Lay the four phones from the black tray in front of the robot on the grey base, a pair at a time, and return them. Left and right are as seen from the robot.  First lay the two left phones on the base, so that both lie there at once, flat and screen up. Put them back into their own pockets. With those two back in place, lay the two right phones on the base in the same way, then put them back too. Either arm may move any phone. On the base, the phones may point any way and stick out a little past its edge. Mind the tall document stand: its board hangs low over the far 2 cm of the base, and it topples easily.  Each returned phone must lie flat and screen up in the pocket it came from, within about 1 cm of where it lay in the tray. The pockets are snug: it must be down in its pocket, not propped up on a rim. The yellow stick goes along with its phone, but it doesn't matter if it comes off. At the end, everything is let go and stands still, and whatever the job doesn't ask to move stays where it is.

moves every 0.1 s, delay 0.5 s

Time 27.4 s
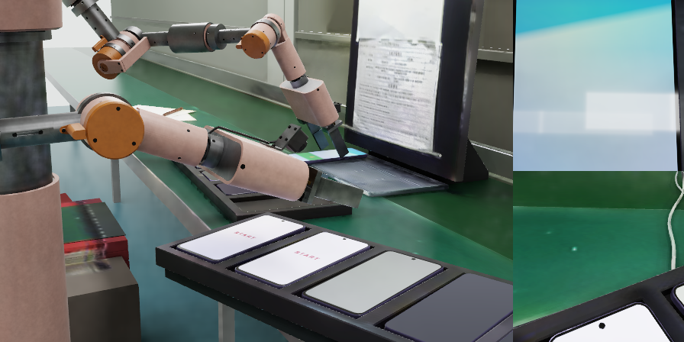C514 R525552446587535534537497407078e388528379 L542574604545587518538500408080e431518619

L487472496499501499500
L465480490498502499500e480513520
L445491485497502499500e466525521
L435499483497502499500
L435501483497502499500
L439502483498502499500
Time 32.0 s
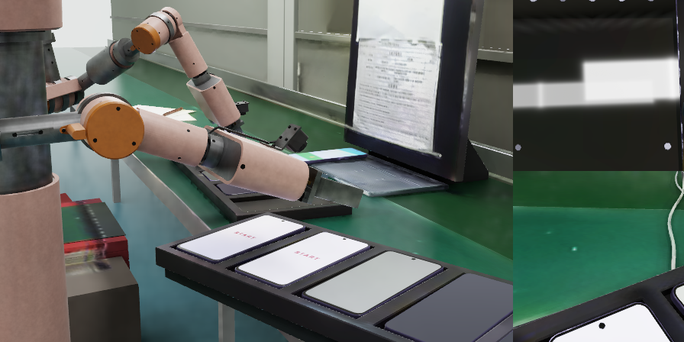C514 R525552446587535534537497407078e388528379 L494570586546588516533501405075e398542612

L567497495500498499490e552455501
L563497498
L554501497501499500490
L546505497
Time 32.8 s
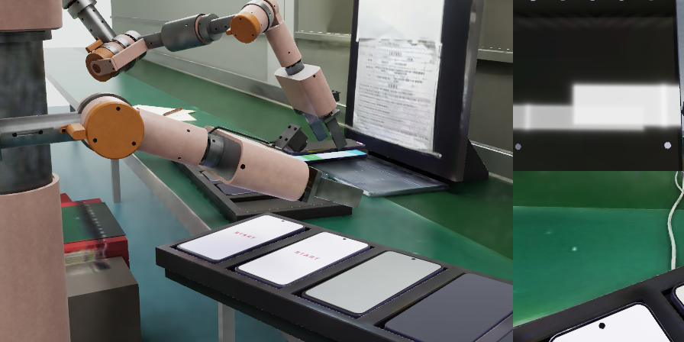C514 R525552446587535534537497407078e388528379 L541565582545587518537500407075e434518604

L502504500
hold
hold
hold
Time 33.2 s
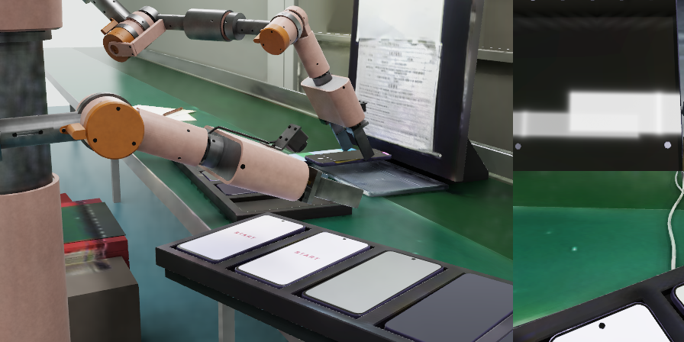C514 R525552446587535534537497407078e388528379 L551571582545587519538500407075e442507602

hold
L500502500
L500503500
L500504500
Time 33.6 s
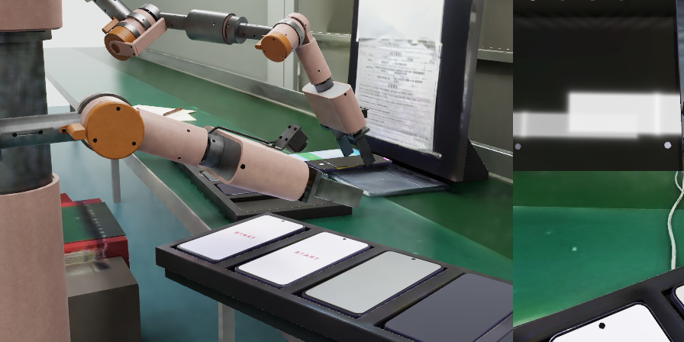C514 R525552446587535534537497407078e388528379 L552573582545587519538501407075e443506601

L500503500
L500502500500500500514
hold
hold
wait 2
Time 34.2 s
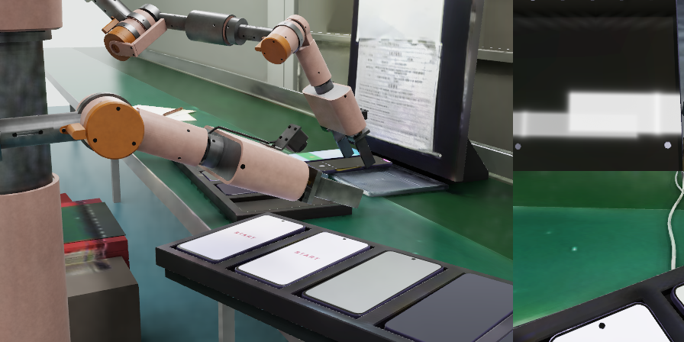C514 R525552446587535534537497407078e388528379 L552574582545587519538501407075e443507601

hold
L500493500
L500486500
L497477508
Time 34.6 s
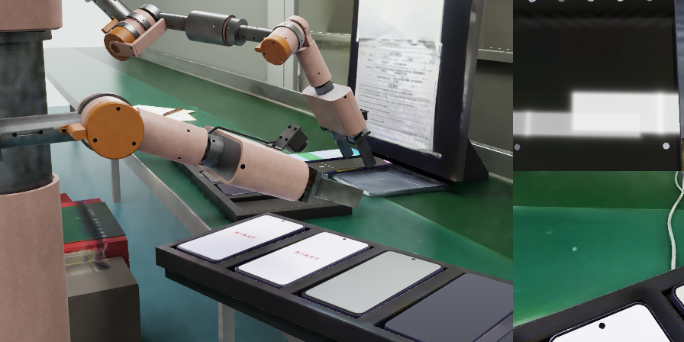C514 R525552446587535534537497407078e388528379 L552574582545587519538501407080e443506602

L493472516
L484482535
L477493548
L476502550
L479506544
L487514526
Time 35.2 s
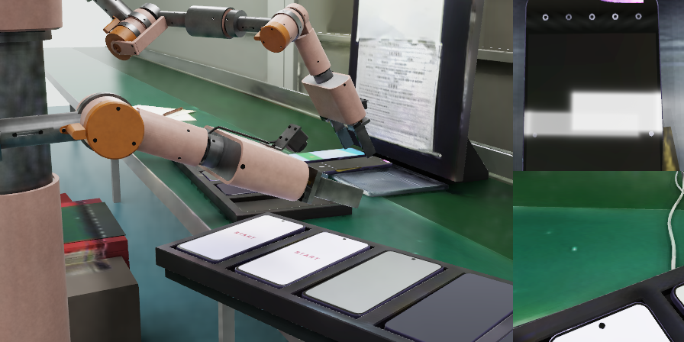C514 R525552446587535534537497407078e388528379 L551567583545587519537500407079e442507605

L494521511
L498519501
L500513498
L500506499
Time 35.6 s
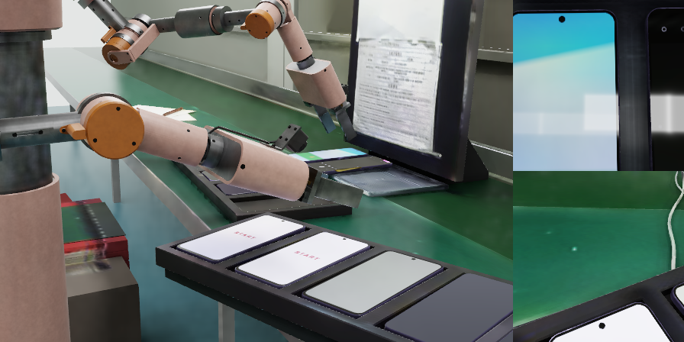C514 R525552446587535534537497407078e388528379 L544564601546587519537500407079e436512619

hold
hold
hold
L500502498
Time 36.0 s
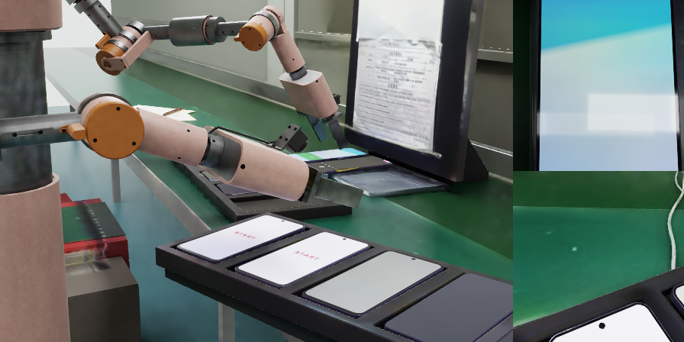C514 R525552446587535534537497407078e388528379 L541570605546587519538500407079e432515623

L500505496
L500506497
L500505498
L500505498
L500504498
L500504499
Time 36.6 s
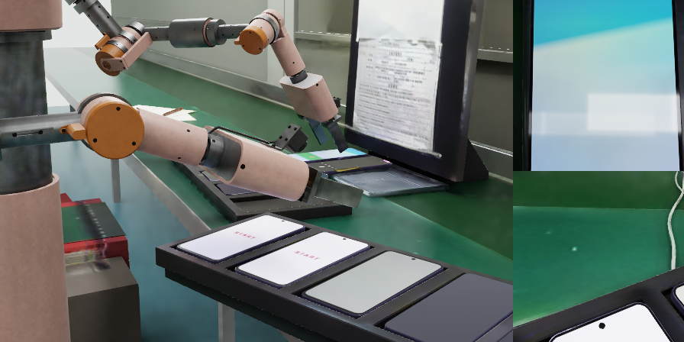C514 R525552446587535534537497407078e388528379 L542571605546587519538500407079e432516623

L500503499
hold
hold
hold
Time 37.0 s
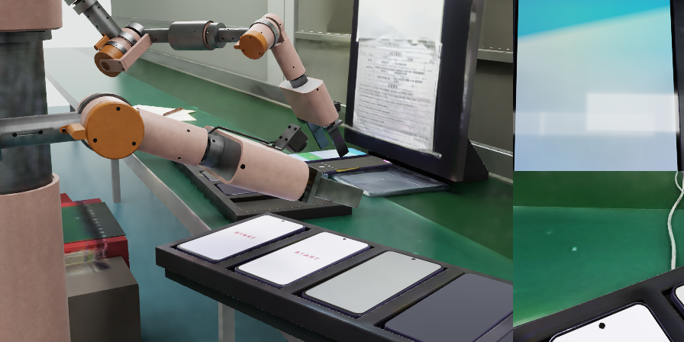C514 R525552446587535534537497407078e388528379 L542573604546587519538500407079e432516622

hold
L500500500500500500479
L500500500500500500479
L500500500500500500484
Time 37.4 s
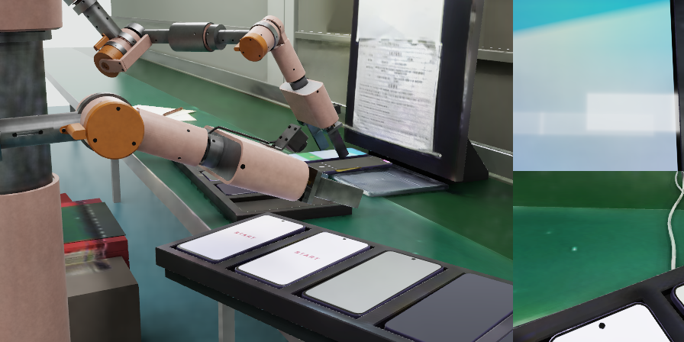C514 R525552446587535534537497407078e388528379 L542574603546587519538500407079e432516621

L500500500500500500484
L500500500500500500484
L500492500
L500484500
L490476500
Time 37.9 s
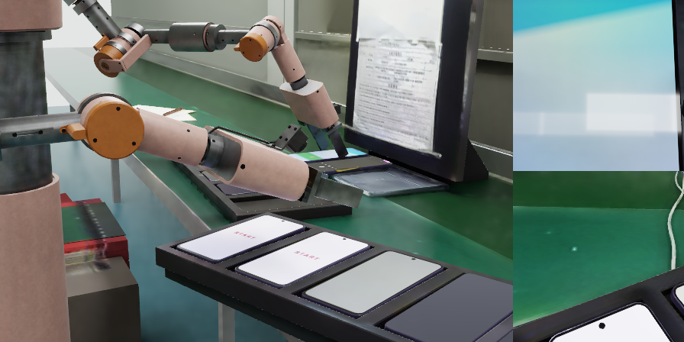C514 R525552446587535534537497407078e388528379 L542574603546587519538501407075e432516621

L482468500
L460477503499501499490
L442489506497502498490
L432499509497502498490e443537524
L432500509497502497490e439536518
L435501508497502498490
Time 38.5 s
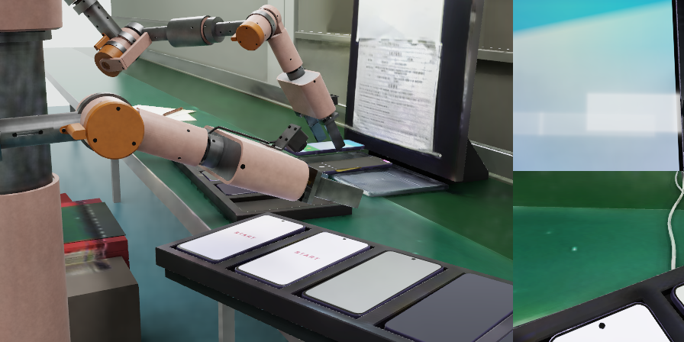C514 R525552446587535534537497407078e388528379 L539568602545587519538500407075e430517624

L438501508497502498490
L447503506498501499490
L454503506499501499490e455513508
L467508504e463512502
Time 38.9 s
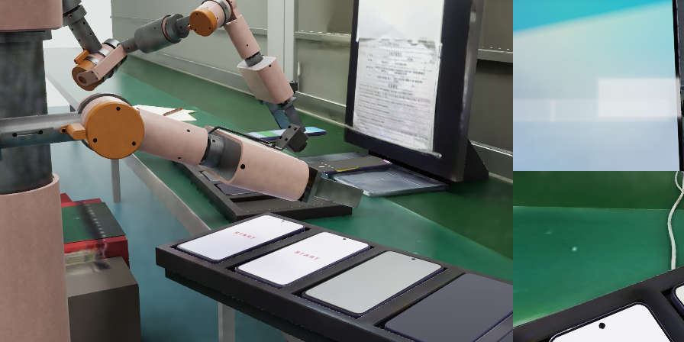C514 R525552446587535534537497407078e388528379 L516562605548586515535496407075e414526633

L476513503
L488512502
L496510501
L500506500
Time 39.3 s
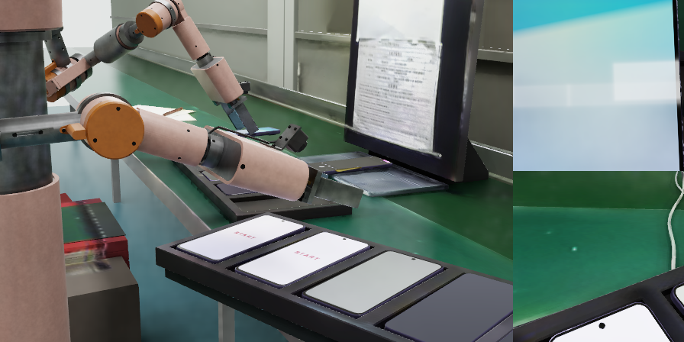C514 R525552446587535534537497407078e388528379 L493563608551586511533492406075e393535640

hold
hold
hold
L500502501
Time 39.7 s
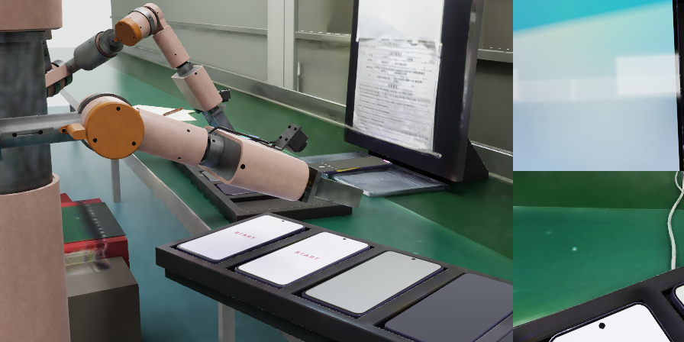C514 R525552446587535534537497407078e388528379 L484568608551586510533492406075e383538641

L500505501
L497506502
L495505502
L495504502502500502490
L497504501504500503490
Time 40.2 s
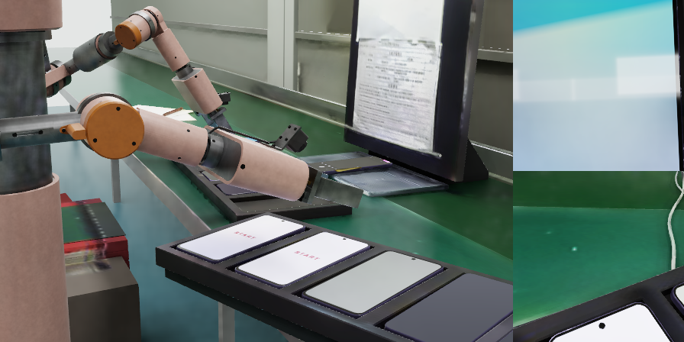C514 R525552446587535534537497407078e388528379 L484569609551586510533492406075e382538641

L500504500504500503490e506505488
L502504499504500503490e507506485
L502503499503500502490
L501503499
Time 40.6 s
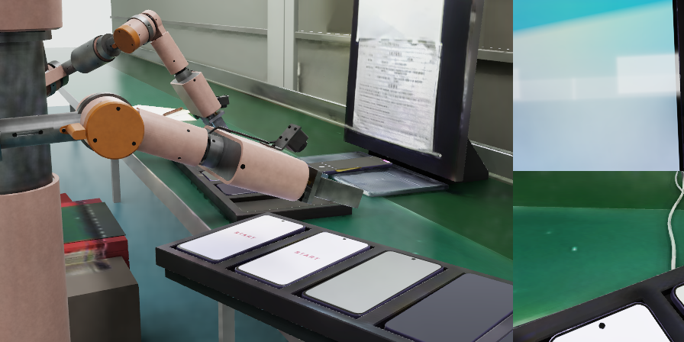C514 R525552446587535534537497407078e388528379 L483571609550586511533493406075e381538641

hold
hold
hold
hold
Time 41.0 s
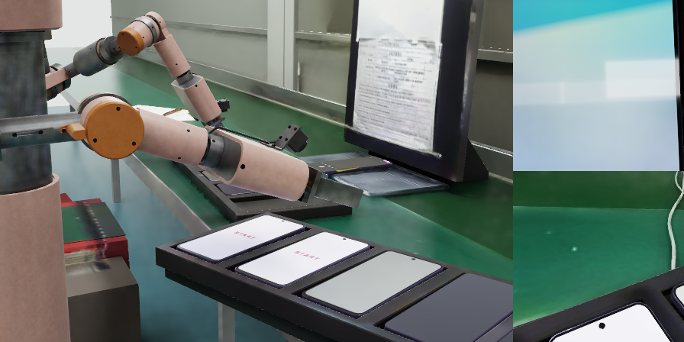C514 R525552446587535534537497407078e388528379 L483573609547587515533499406075e383539638

L500500500500500500514
hold
hold
hold
hold
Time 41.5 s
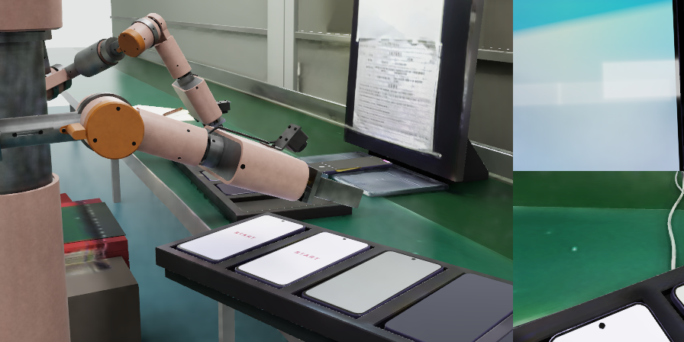C514 R525552446587535534537497407078e388528379 L483573609546587516533500406075e383539637

hold
L500493500
L500486500
L509479496
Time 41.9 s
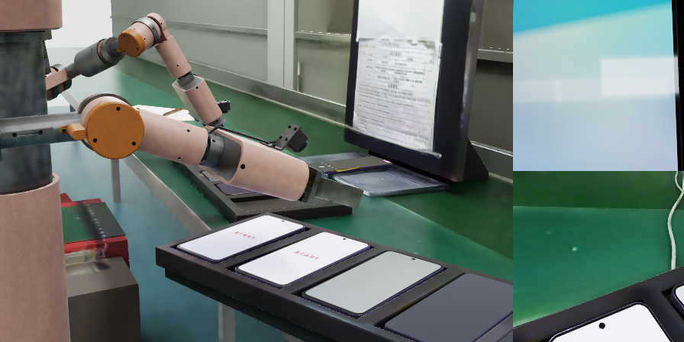C514 R525552446587535534537497407078e388528379 L483573609546587516533500406080e384539637

L518474493499499499500e526499485
L541481486e540497474
L559492480498498499500
L567497477498498499500
L568498477498498500500
L568498477
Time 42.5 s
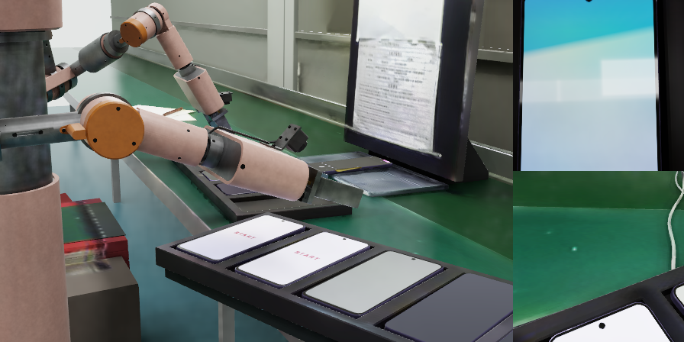C514 R525552446587535534537497407078e388528379 L485567608546587516533500406079e389538635

L568498476498499499500
L564499477
L560499479499498499500e547460483
L551502482e542459488
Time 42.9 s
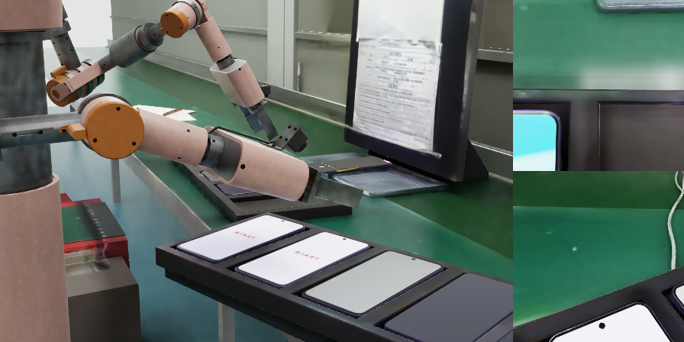C514 R525552446587535534537497407078e388528379 L508564601547587515535498406079e407535624

L544504485
L530511487
L517517488
L507517493e507490497
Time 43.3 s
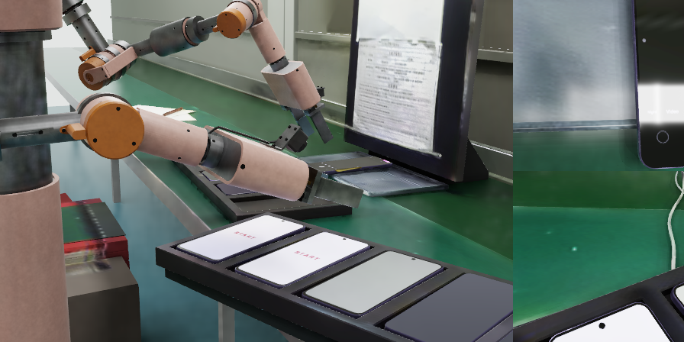C514 R525552446587535534537497407078e388528379 L535564591548587514536495407079e427524613

L503513495e505493502
L501505499
L499502501
hold
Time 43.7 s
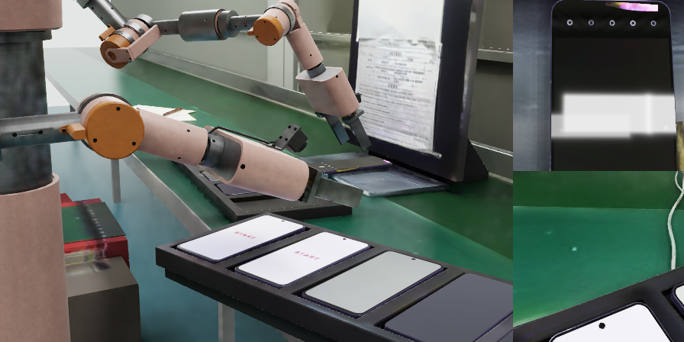C514 R525552446587535534537497407078e388528379 L551567585548587514537494407079e439511607

hold
hold
L500503500
L499507500
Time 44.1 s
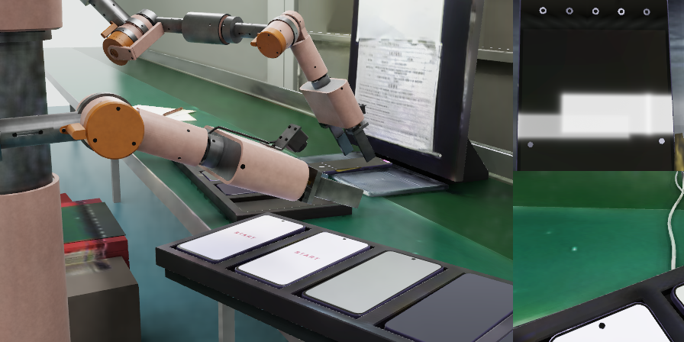C514 R525552446587535534537497407078e388528379 L552571583548587514537495407079e441509606

L500507499
L500506498
L501504497
L502502496500499501500
L501502497503499502500
L501502498505500502500
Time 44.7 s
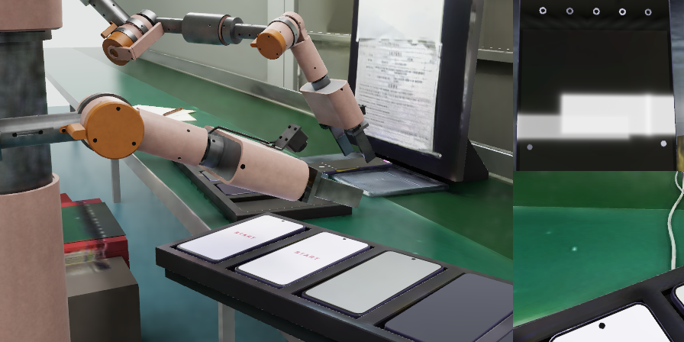C514 R525552446587535534537497407078e388528379 L552572583548587514537495407079e441509606

L501501498504501501500
hold
hold
hold
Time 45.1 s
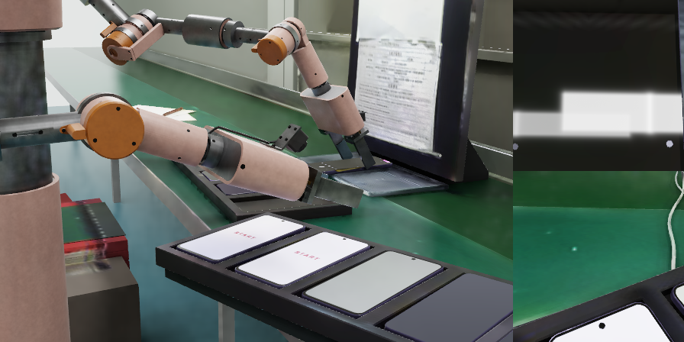C514 R525552446587535534537497407078e388528379 L552575582547587515538496408079e441509604

hold
L500499500500500500479
L500499500500500500479
L500500500500500500484
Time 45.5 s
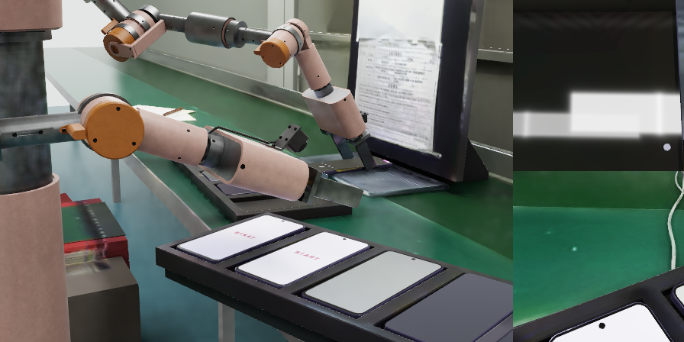C514 R525552446587535534537497407078e388528379 L552575582546587519538500407079e442507601

L500500500500500500484
L500500500500500500484
L500492500
L500484500
L490474500
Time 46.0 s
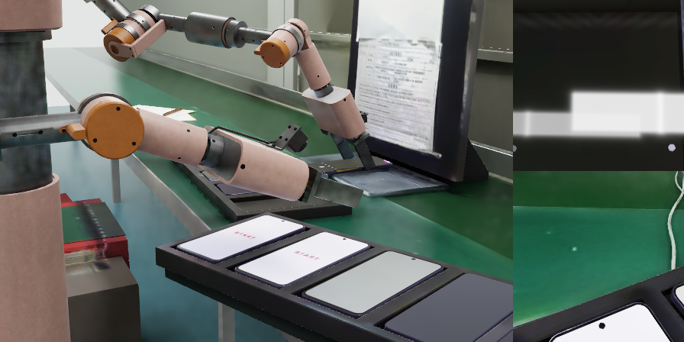C514 R525552446587535534537497407078e388528379 L552575582545587519538501407075e442507602

L480469499
L458480502498501499490
L440491504497502498490
L431500508497502498490
L431501507497503498490
L434502506497503498490e446541517
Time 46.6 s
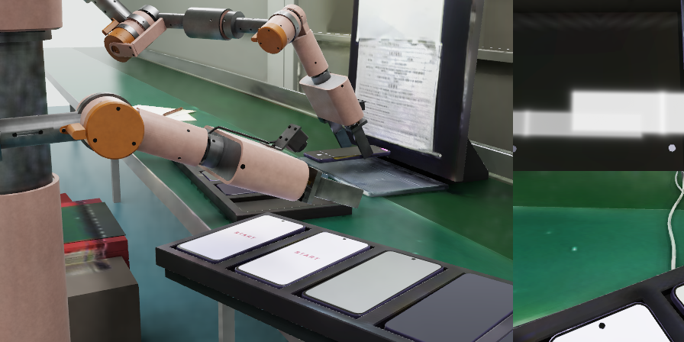C514 R525552446587535534537497407078e388528379 L550567581545587519538500407075e441509605

L438501506497502498490e445539507
L446503504497501498490
L452504504
L465508503e464520495
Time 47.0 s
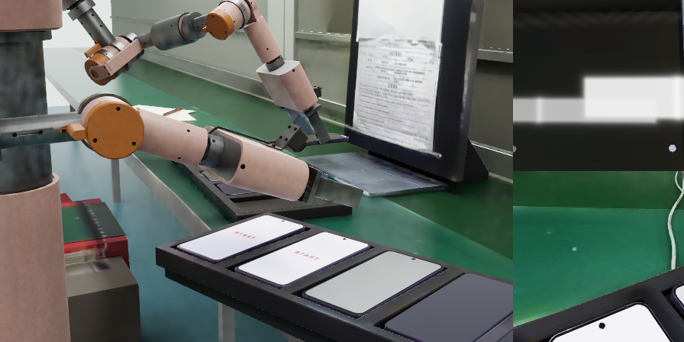C514 R525552446587535534537497407078e388528379 L526563583548586515536496407075e426523618

L476512502e467519487
L487513500
L495512500
L500506500e492505492
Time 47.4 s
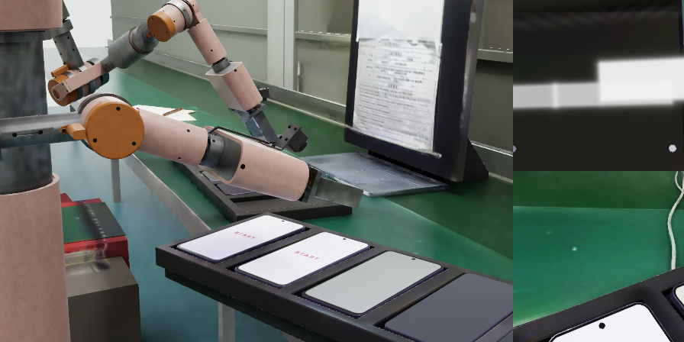C514 R525552446587535534537497407078e388528379 L502564585551586510533492406075e407536623

L500502500e495504492
hold
hold
hold
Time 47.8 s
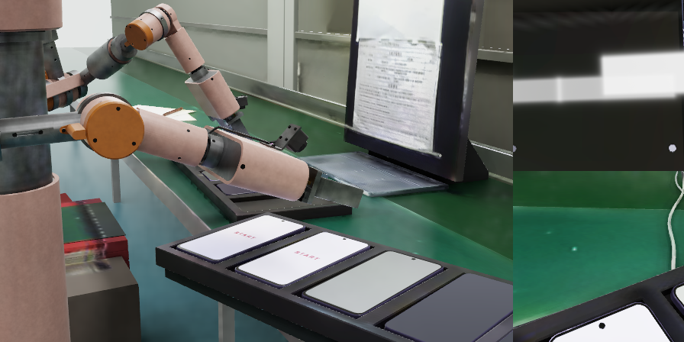C514 R525552446587535534537497407078e388528379 L494568586551586510533492406075e396541621

hold
L500505500
L500510500
L497509501
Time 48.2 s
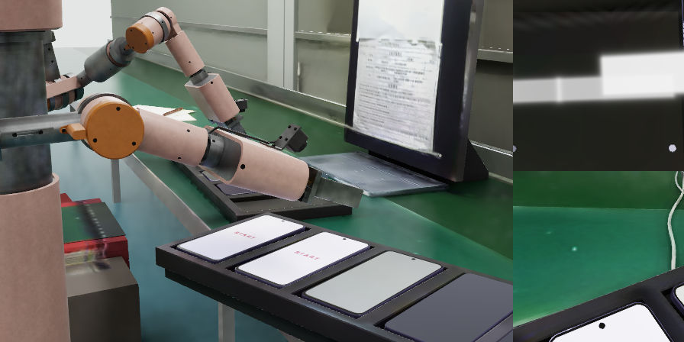C514 R525552446587535534537497407078e388528379 L494569586550586510533492406075e395542619

L494506502e489506489
L495504502502500502490e493506485
L496504500503499503490
L499503500504500503490
L501503500505500503490
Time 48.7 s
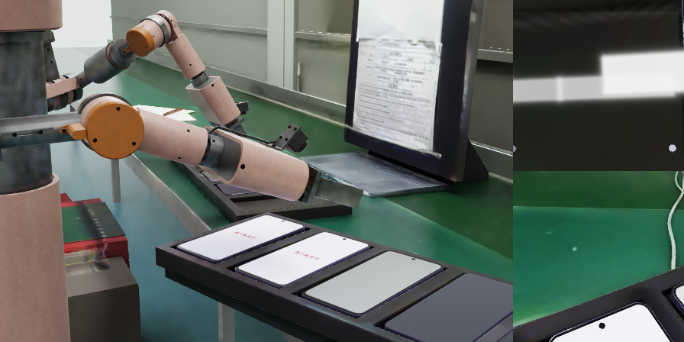C514 R525552446587535534537497407078e388528379 L494571586551585510532492406075e394543619

L502502499503500502490
L501501499e501501491
Le498502493
hold
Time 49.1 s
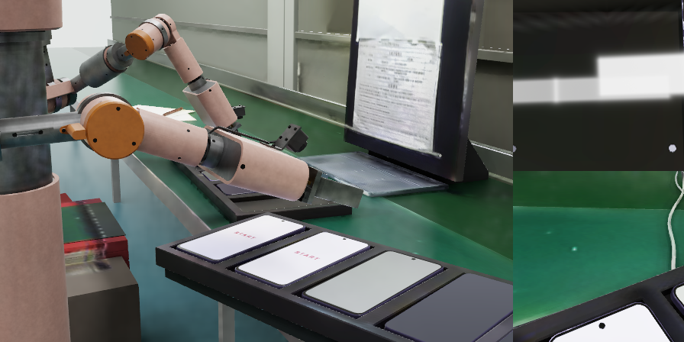C514 R525552446587535534537497407078e388528379 L492573586549586513533495406075e392544615

hold
hold
L500501500501500500514
hold
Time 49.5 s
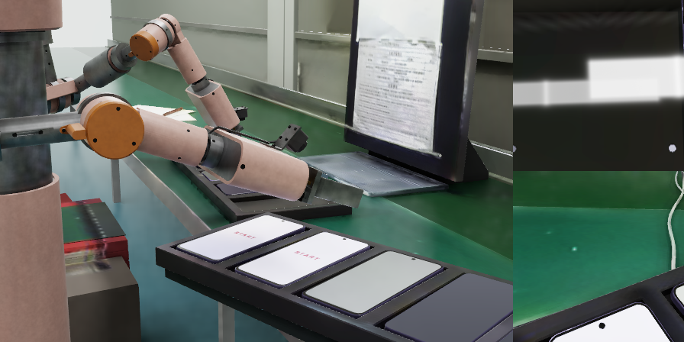C514 R525552446587535534537497407078e388528379 L493573587547587516533500406075e394544613

hold
hold
hold
hold
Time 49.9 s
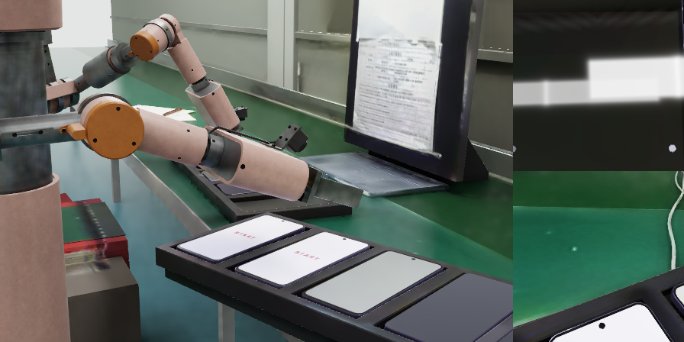C514 R525552446587535534537497407078e388528379 L493573587547587516533500406076e394544613

L500493500
L500486500
L502477494498500499500
L503470489496500499500
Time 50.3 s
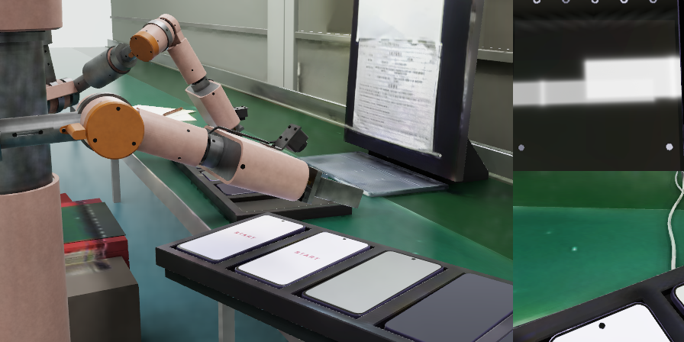C514 R525552446587535534537497407078e388528379 L493573587547587517533500406079e394544612

L508479472495500498500
L513490456495500498500
L512502455497501499500
L511509462
L508515474
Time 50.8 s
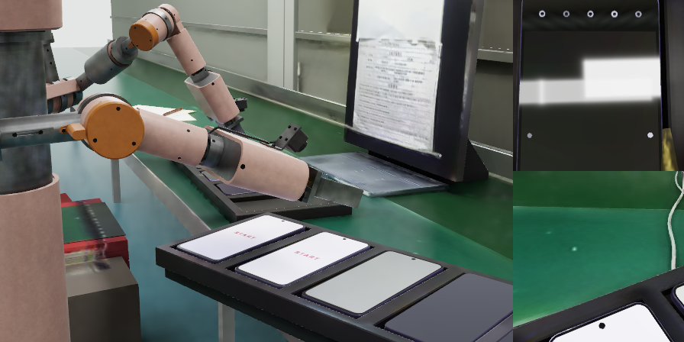C514 R525552446587535534537497407078e388528379 L493567585547587515533499406079e397543610

L506517483
L503514491e501500501
L501510494e501499504
L500505497
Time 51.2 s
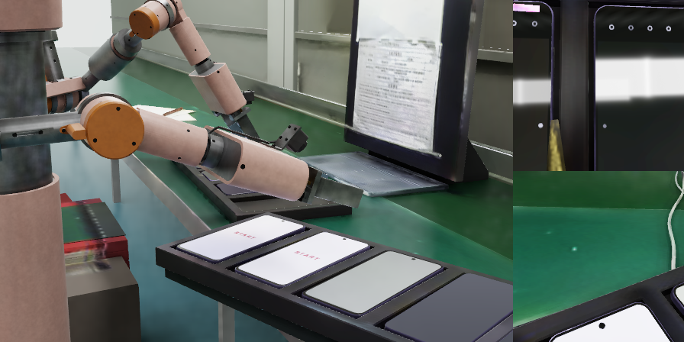C514 R525552446587535534537497407078e388528379 L497564570549587510533493406079e402542602

hold
hold
hold
L500503499
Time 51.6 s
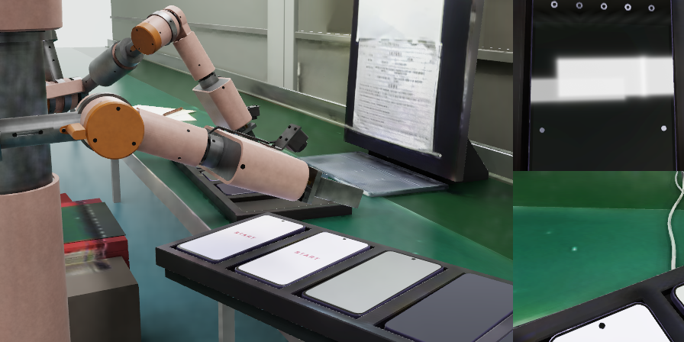C514 R525552446587535534537497407078e388528379 L499570563549587510533492406079e403542598

L500506499
L500506499
L501505499
L501504498
L501502497501500501500
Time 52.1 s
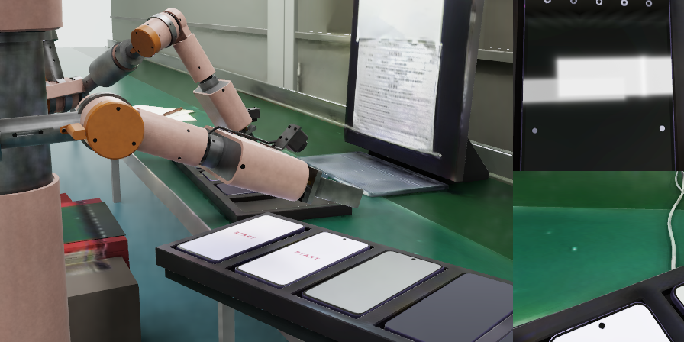C514 R525552446587535534537497407078e388528379 L499570563549587510533493406079e403542599

L500502498505500502500
L500503498507500502500
L500501498504500501500
hold
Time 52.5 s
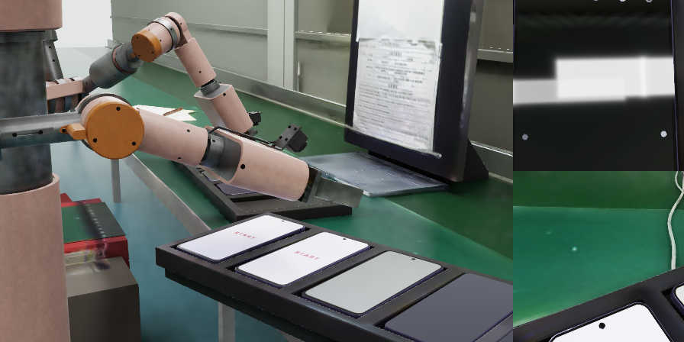C514 R525552446587535534537497407078e388528379 L500572563549587510533493406079e403542599

hold
hold
R503500507 L500501500500500500479
R507499513 L500500500500500500479
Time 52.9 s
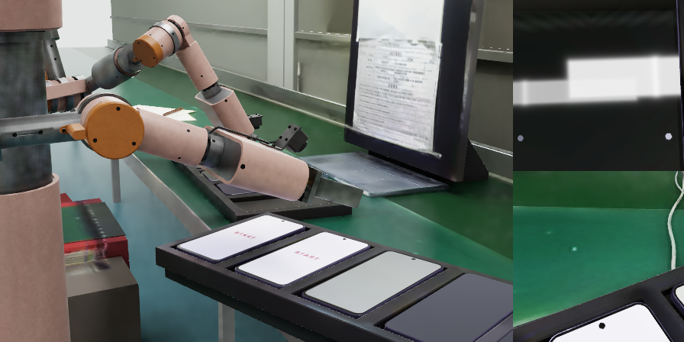C514 R525552446587535534537497407078e388528379 L500573562547587516533499405079e405541597

R514496528500500501500 L501497501500500500484
R519496539499500502500 L502493502500500500484
R517493553499500505500 L501488501500500500484
R512493561498501509500 L501485500
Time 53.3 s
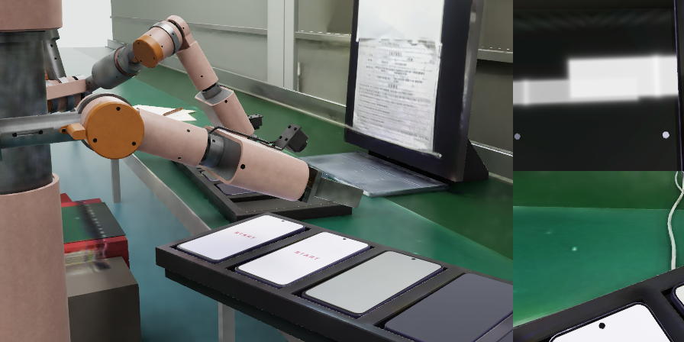C514 R525552447587535534537497407078e389529380 L500573562547587516533500406077e405541597

R503492566498501510500e521519588 L512479506
R496490567499501509500 L522475513
R490491567498500509500 L540482525500498500490
R486492566498500510500e518497560 L552492533500497500490
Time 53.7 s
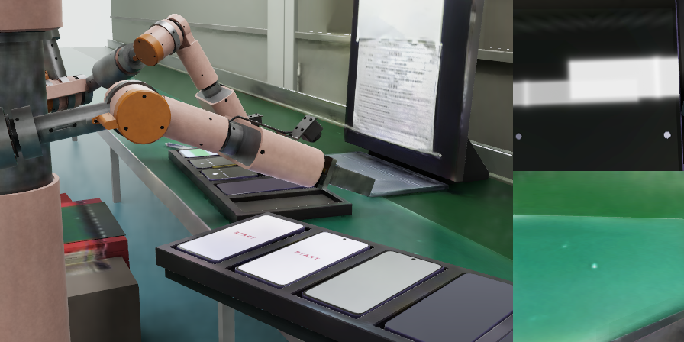C514 R530551458586539533537497407078e394537395 L500572562546587516533500406075e406540597

R483492565498500510500e522496550 L557497538500497499490e537472524
R482492564496499508500 L557498538500497499490e538468528
R481492565497500509500 L553498537
R481492563497499509500e566504522 L550498534501498500490
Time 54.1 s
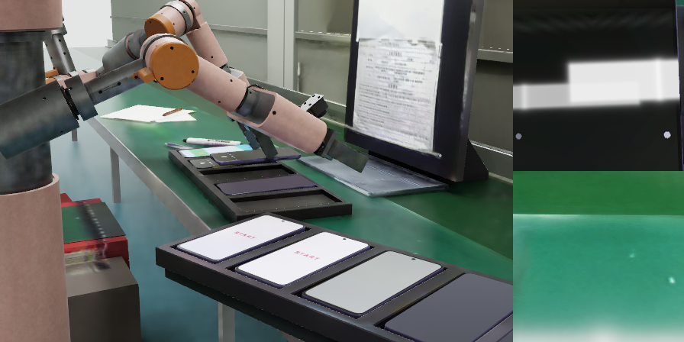C514 R531550483581552529536497407078e403544427 L506565566546587516533500406075e412537598

R484492557496499507500e569500520 L542504528e527469514
R486493551496499506500 L536507523e524470515
R489494542497499505500 L523513516
R491495535498499504500e550488516 L513518510
